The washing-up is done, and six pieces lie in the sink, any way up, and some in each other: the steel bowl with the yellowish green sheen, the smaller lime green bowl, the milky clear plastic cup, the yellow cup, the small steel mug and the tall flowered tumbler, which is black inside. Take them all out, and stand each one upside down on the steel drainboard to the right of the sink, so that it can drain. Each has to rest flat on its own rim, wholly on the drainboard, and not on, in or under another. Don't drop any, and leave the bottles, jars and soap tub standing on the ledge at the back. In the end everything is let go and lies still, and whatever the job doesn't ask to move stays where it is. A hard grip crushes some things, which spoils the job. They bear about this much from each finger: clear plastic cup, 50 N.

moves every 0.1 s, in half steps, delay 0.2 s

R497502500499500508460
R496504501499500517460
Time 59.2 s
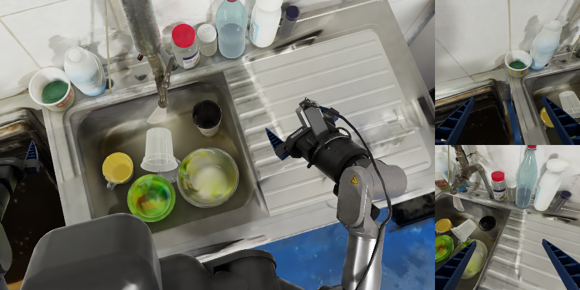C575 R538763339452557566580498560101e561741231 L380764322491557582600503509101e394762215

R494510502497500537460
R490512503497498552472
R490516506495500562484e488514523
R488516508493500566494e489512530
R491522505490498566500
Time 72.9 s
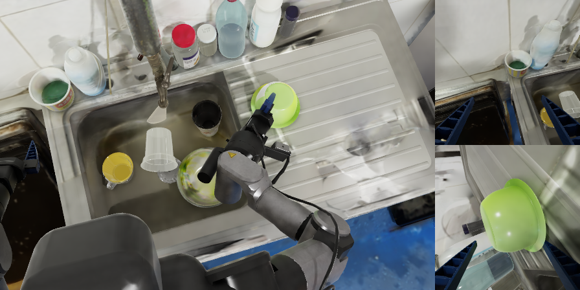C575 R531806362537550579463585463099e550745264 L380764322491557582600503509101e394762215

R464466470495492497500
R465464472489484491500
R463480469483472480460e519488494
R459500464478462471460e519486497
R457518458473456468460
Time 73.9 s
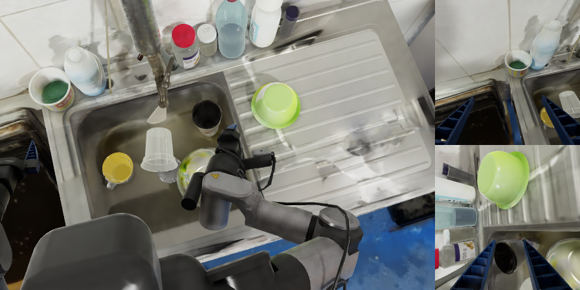C575 R510805342519564574522571433041e555741266 L380764322491557582600503509101e394762215

R451522463473452465500e479502525
R448524460472452466500
R449522462473452465500
R449520465473450465500
R449522465472450466500
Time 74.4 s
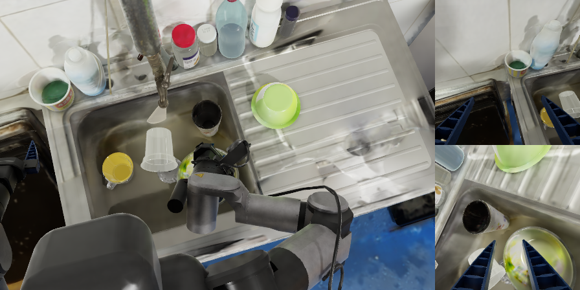C575 R498812331512578561571536439040e551740274 L380764322491557582600503509101e394762215

R450520466473452465500
R449520465473452465500
R448522463473452465500
R449522465473452465500
R449522465472452464500
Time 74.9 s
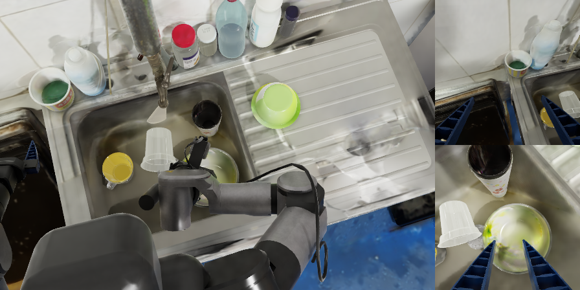C575 R486819320516588544597495475040e537740284 L380764322491557582600503509101e394762215

R450522466472452464500
R449522465473452465500
R453522466474452467500
R456524467474454467500
R471530478481464471500
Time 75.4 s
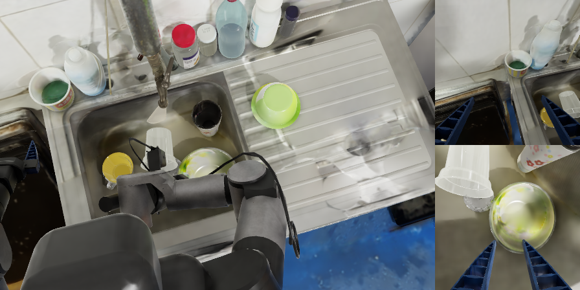C575 R474826309530591529590463524040e514742289 L380764322491557582600503509101e394762215

R482534489486474480500
R497530497494486490500e462492498
R504524505e481490503
R505510512
R501502504
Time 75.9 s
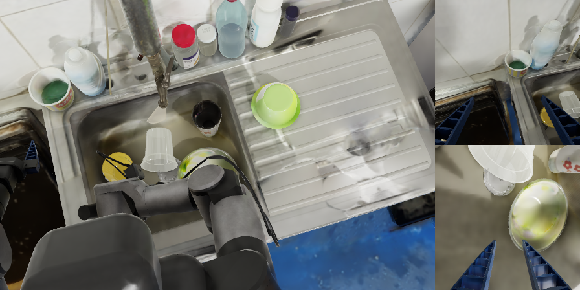C575 R469833304539589525573453550040e498742287 L380764322491557582600503509101e394762215

hold
hold
R504512507494500500500
R509526513492500499500
R519542523493502498500
R524554522492500499500
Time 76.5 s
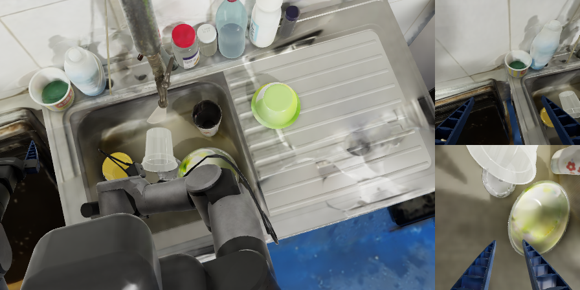C575 R470835305540588525572453552040e497741287 L380764322491557582600503509101e394762215

R527552514
R526544509
R517532504
R513522502
R506512500500500500460
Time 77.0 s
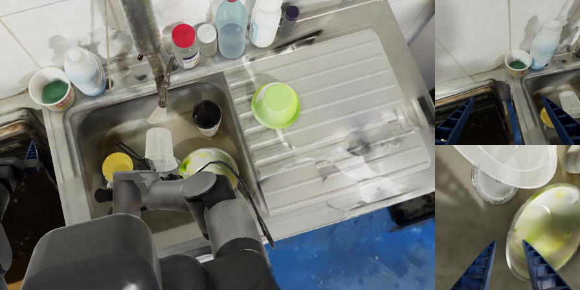C575 R475848311540589520572456554040e495744284 L380764322491557582600503509101e394762215

R504504499502502499460
R502502499500500500475
R502502499500500500494
hold
hold
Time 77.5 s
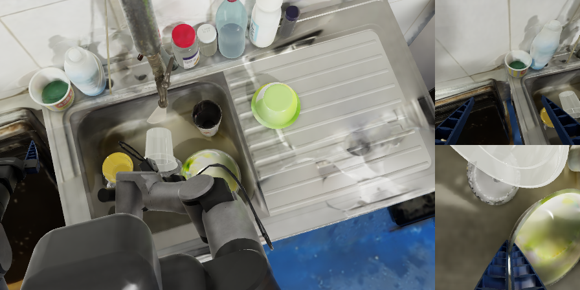C575 R476850311540589520572456554002e494744283 L380764322491557582600503509101e394762215

hold
R502494499
R502486499
R501462502498502504498
R497442505498506507498
R493414511497516521498
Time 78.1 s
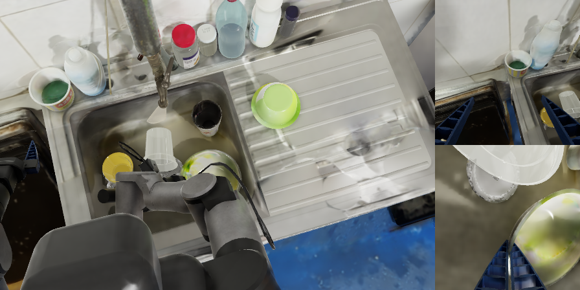C575 R477848310540590520572456554002e497743284 L380764322491557582600503509101e394762215

R488394508493524532498
R490374516491530542498
R485364516490536550498e633452521
R487360516491540552498e629456501
R491362511489540552498
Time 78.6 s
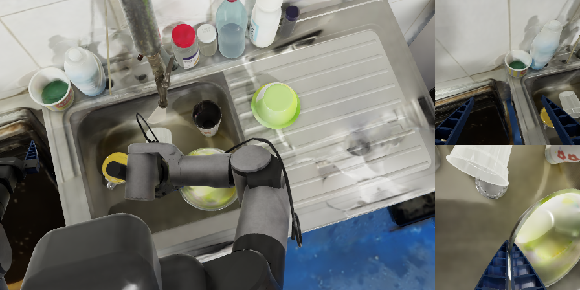C575 R474823311518598507590481539002e520733295 L380764322491557582600503509101e394762215

R490364513490538550498
R493364516492538549498
R511386517499540548498
R532408520506542545498
R568444518517544538498
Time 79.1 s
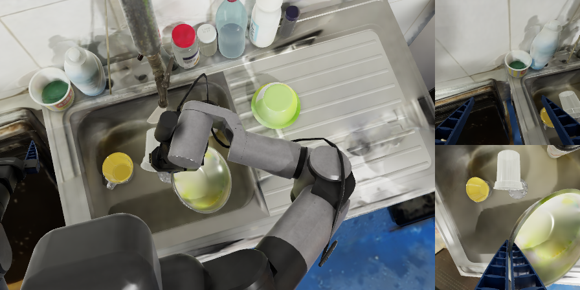C575 R471788313471596499596529504002e550721290 L380764322491557582600503509101e394762215

R589468522524546535498e619422362
R608488516526546531498e594406355
R611492513527548532498
R618494510528550534498e541466329
R627492513531556537498e519508309
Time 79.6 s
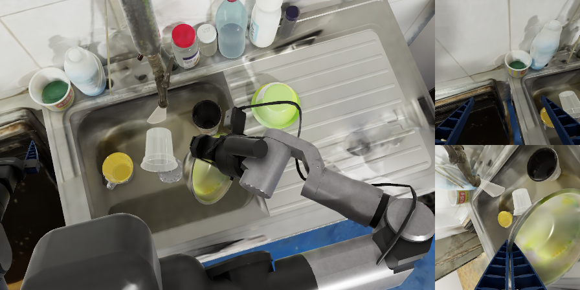C575 R486775321446577533575562479002e576705261 L380764322491557582600503509101e394762215

R640490517531560539498e495530305
R636496515528558536498e475538340
R619494520527554535498
R606490520527550535498
R609492520533548532498
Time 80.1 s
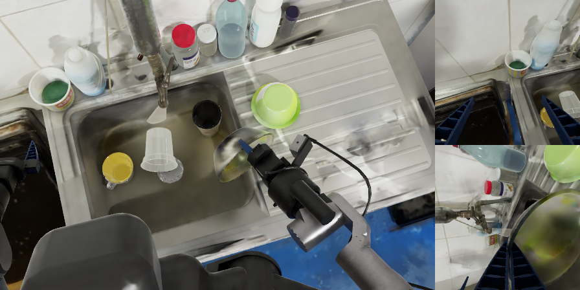C575 R515771327450543575538589474002e577709224 L380764322491557582600503509101e394762215

R609492520536544530498
R615500518542536528498
R622504517549532524498e456590516
R611522513545526517498e450600534
R598526514542522512498
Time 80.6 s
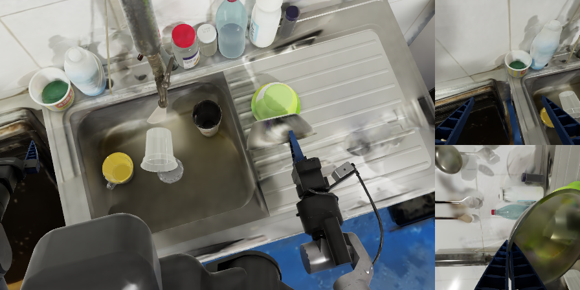C575 R545768332477502597504600499002e568724214 L380764322491557582600503509101e394762215

R561532514528514508498
R532536513517508504498
R509526508508502501498
R502520506
R498506504
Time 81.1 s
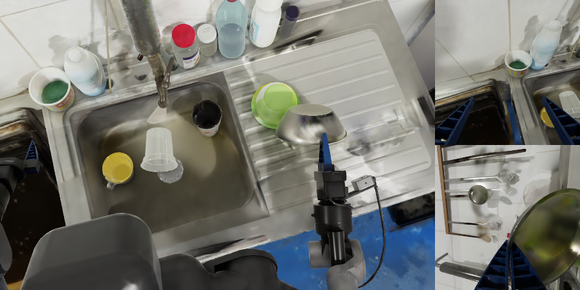C575 R563776333492475597498597525002e558742225 L380764322491557582600503509101e394762215

R498500504
R497494503
R498496501
R498496501
R498496501
R498496501
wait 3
R504500502
R507502502
R508506501
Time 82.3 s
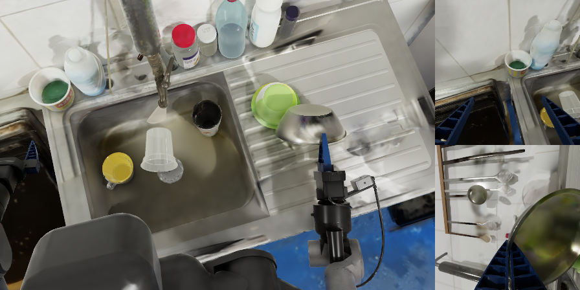C575 R563778334492474596498597526002e557744228 L380764322491557582600503509101e394762215

R508506501
R508506501
R507506502
R507506502
R506504500
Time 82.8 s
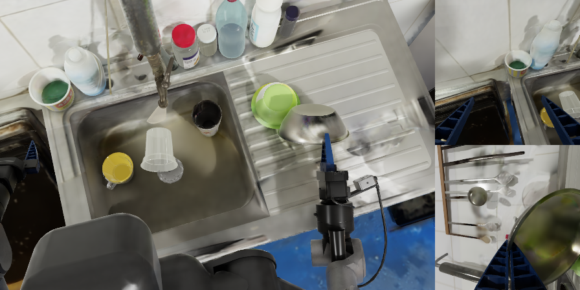C575 R565779334492474596498597526002e557745230 L380764322491557582600503509101e394762215

R503506500
R501510502
R500512500
R500510500
R500510500
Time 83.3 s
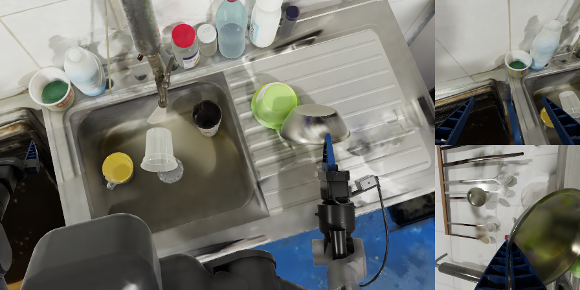C575 R566780334492474596498597526002e556746232 L380764322491557582600503509101e394762215

R500510500
R500512500
R500510500
R500514500
R499516498
